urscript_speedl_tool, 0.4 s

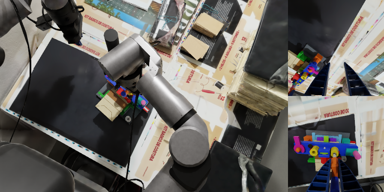R -54 800 203, -1 100 -1, 81 0 -59, 17. L -240 783 395, 6 100 -7, -6 7 100, 32. Camera 971, 0 98 22, 100 0 0

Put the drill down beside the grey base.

speedl(in_tool([-0.052, 0.027, -0.143, 0.00, 0.00, 0.00]), a=5) # right
rq_move(245) # right
speedl(in_tool([0.000, 0.000, 0.000, 0.00, 0.00, 0.00]), a=5) # left
rq_move(174) # left
